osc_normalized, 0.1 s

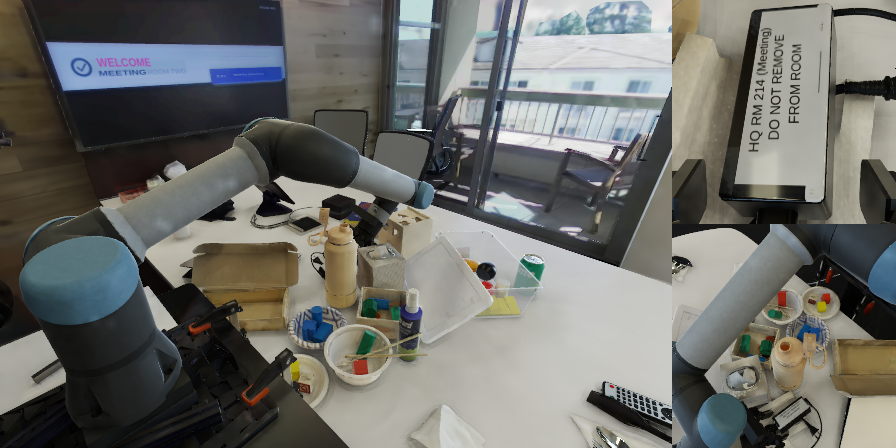R 672 168 58, -66 17 -73, 1 98 22, 62. Camera -10 -479 645, 62 64 -44, 71 -70 -2

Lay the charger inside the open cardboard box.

[-0.003, 0.002, -0.004, 0.000, 0.000, 0.000, -0.45]
